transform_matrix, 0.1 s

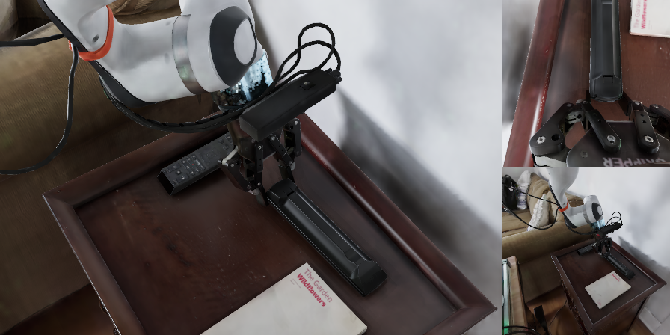R 607 91 18, 7 -43 -90, -99 -16 0, 50. Camera 274 -375 784, 33 53 -78, 85 -53 0
matrix: 0.146 -0.987 0.071 0.607 -0.887 -0.163 -0.431 0.091 0.437 0.000 -0.899 0.018; gripper: 0.050

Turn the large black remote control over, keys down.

matrix: 0.145 -0.987 0.071 0.607 -0.886 -0.162 -0.434 0.090 0.440 0.000 -0.898 0.020; gripper: 0.088
